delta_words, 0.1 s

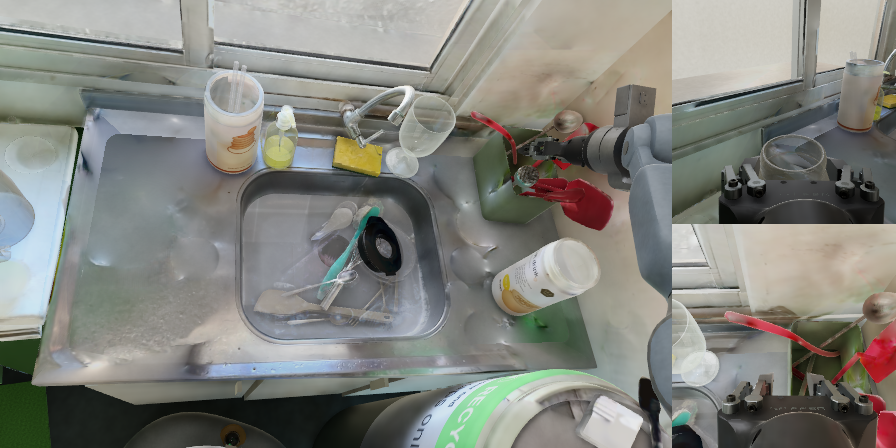R 542 633 493, -1 85 53, 100 -1 2, 37. L -412 677 348, 56 34 75, 80 0 -60, 69. Camera 834, 22 88 42, 97 -24 0

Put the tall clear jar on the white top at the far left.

R right 0 tipaway 0 close 1 L right 1 down 1 tipaway 0 open 34
